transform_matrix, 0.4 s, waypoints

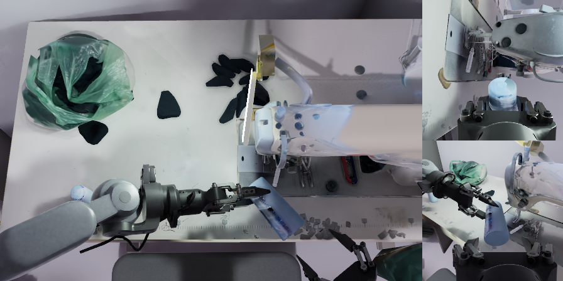R 230 -211 134, 70 52 -50, 60 -80 1, 79. L 333 -118 96, 13 -96 -24, 9 -23 97, 49. Camera 110 -16 1091, 32 0 -95, -1 -100 0
right matrix: 0.397 0.597 0.697 0.230 0.301 -0.802 0.516 -0.211 0.867 0.005 -0.498 0.134; gripper: 0.079
left matrix: 0.988 0.086 0.125 0.333 0.142 -0.227 -0.964 -0.118 -0.055 0.970 -0.236 0.096; gripper: 0.049

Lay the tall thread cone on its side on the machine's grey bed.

right matrix: 0.393 0.608 0.690 0.246 0.303 -0.794 0.528 -0.195 0.868 0.001 -0.496 0.105; gripper: 0.080
left matrix: 0.984 0.135 0.117 0.314 0.143 -0.196 -0.970 -0.139 -0.108 0.971 -0.212 0.090; gripper: 0.008
